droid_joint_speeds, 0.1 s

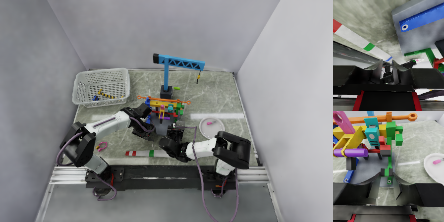R joints 70 92 31 23 70 40, 246 -69 84, 98 -7 -21, -8 -99 -6, 36. L joints -40 90 58 -48 14 -103, 188 52 82, -3 -30 -95, 89 -45 11, 32. Camera -150 -2 952, 50 -2 -86, 0 -100 2

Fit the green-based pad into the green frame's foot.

[-0.17, 0.11, -0.06, 0.47, -0.12, -0.30, 1.00, -0.02, -0.02, -0.02, 0.01, -0.05, -0.03, 0.64]
